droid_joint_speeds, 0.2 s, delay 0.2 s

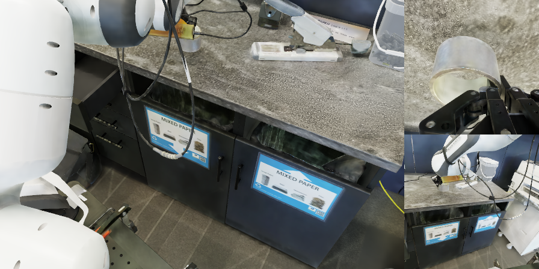R joints 29 43 3 -90 -1 161 -3, 696 431 105, 38 27 -88, -55 83 1, 10. Camera 50 -275 726, 47 44 -76, 68 -73 0

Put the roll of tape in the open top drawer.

[0.46, 0.07, 0.05, -0.01, 0.02, 0.10, -0.10, 1.00]
